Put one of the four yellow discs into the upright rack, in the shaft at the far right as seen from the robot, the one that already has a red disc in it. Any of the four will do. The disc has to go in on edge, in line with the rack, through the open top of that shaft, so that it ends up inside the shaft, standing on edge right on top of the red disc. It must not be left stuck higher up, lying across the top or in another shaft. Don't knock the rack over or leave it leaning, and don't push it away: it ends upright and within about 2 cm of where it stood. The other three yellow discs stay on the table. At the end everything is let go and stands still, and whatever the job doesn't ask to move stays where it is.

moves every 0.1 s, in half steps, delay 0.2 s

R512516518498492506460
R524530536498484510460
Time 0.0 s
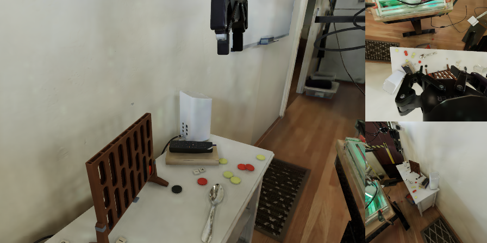C525 R526522378505599491451494413088e633422350

R538546555496474516461
R547554563494468519471
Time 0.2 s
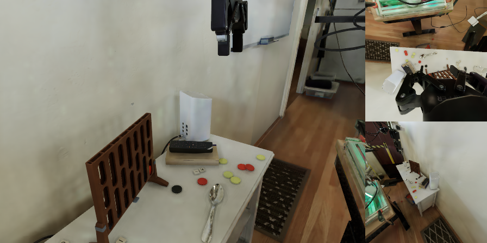C525 R527524379504599490453494412075e633422350

R552552563493468521481
R551550558494466524491
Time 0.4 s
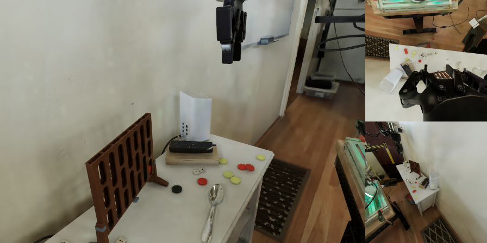C525 R528527383503599490458492410060e633422351

R551550554494466526500
R544544545494468526500
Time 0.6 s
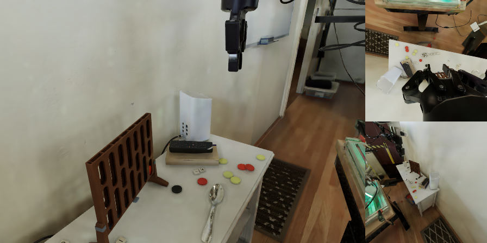C525 R533533390499599488468488406045e635422352

R544546545494468526500
R543548546493466527500
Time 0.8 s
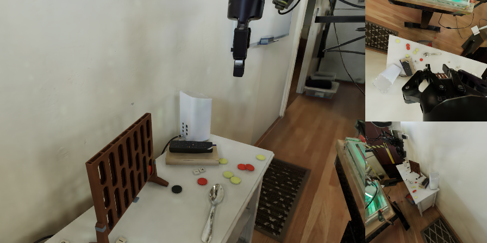C525 R535536393496599487474486404045e635422352

R537542541494468526500
R538546544492466525500
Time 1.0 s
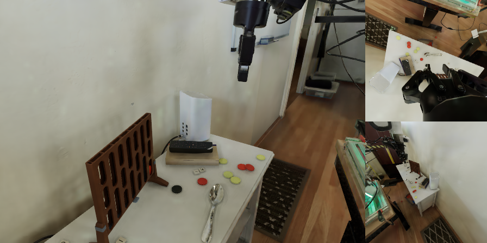C525 R539541398491598484485483403045e637422354

R535552547494464526500
R528548542494468524500
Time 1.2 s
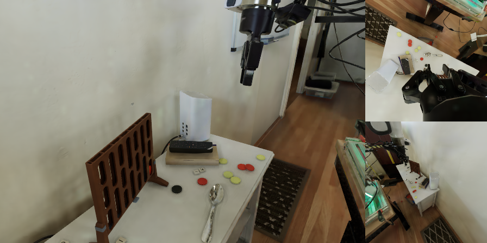C525 R543544402487597481494480402045e637422355

R526556546494468524500
R526560546494464524500
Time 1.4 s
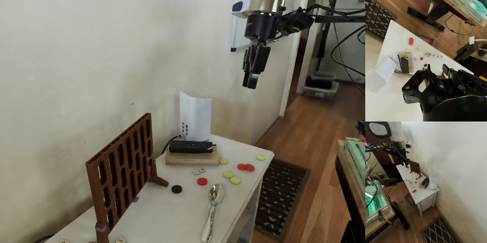C525 R545547404484596479501479402045e637422357

R520554541495468522500
R521560548495468522500
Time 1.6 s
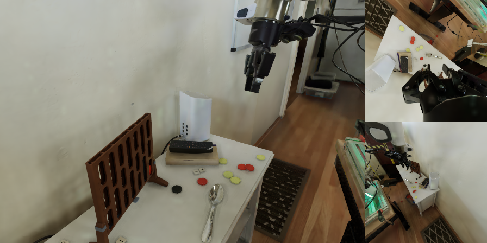C525 R549552408480595475513477404045e635422360

R521562552495464522500
R517554553498468521500
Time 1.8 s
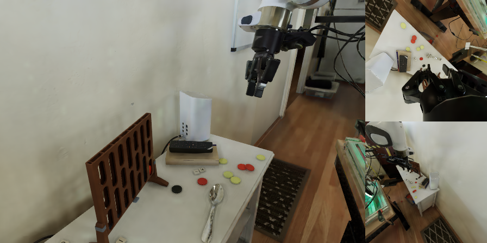C525 R551555410478593472519476405045e633422362

R518558560499466519500
R518562560496464520500
